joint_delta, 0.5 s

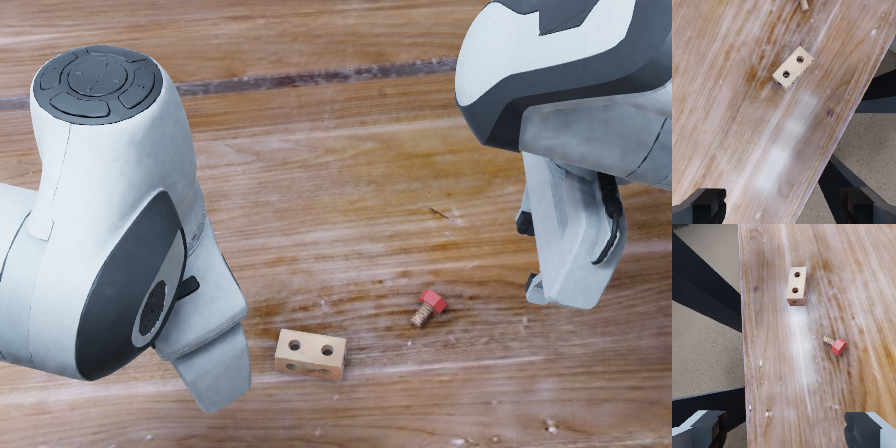R joints 19 2 -16 -144 23 131 -49, 415 -191 173, -21 27 -94, 96 -14 -26, 65. L joints -20 -6 -1 -155 0 150 86, 380 101 175, 1 0 -100, -89 -46 -1, 65. Camera -19 16 893, 55 -6 -83, -11 -99 0

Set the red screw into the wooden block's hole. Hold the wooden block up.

R436744571688624429001493 L476740458640552590732498
